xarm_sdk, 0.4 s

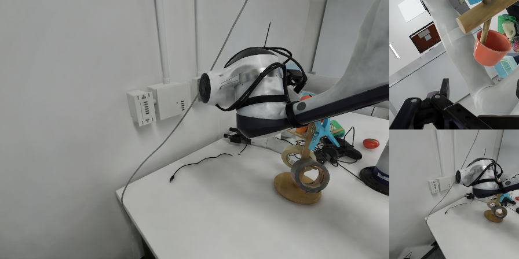R 714 -143 367, -15 -97 -19, 54 8 -84, 80. Camera 439 472 547, 71 -54 -45, -62 -78 -4
arm.set_servo_cartesian([714.3, -143.2, 367.1, -102.9, 30.4, 164.3])
arm.set_gripper_position(781)

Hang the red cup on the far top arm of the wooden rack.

arm.set_servo_cartesian([713.8, -126.0, 386.1, -104.0, 29.4, 161.8])
arm.set_gripper_position(776)
